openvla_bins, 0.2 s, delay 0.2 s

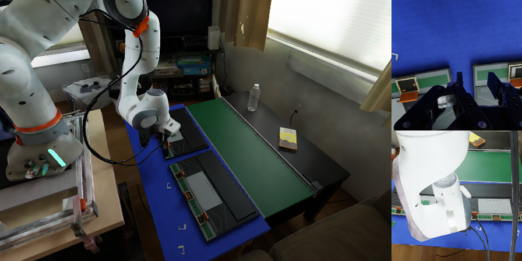R -154 108 1037, 0 75 66, -26 -64 73, 42. Camera 856, 0 -75 -66

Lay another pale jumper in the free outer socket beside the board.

132 143 110 128 133 133 121
